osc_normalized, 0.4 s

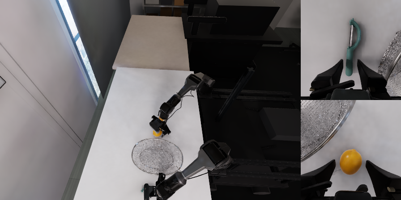R 358 119 33, 18 19 -97, 71 -70 0, 88. L 326 475 29, 4 -12 -99, 12 -99 12, 41. Camera 371 617 1001, 5 -62 -78, -100 -9 0

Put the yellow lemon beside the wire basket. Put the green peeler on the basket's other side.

[-0.144, -0.162, 0.429, 0.015, -0.014, 0.002, -0.77, -0.182, -0.113, 0.420, 0.011, -0.019, -0.006, 0.16]
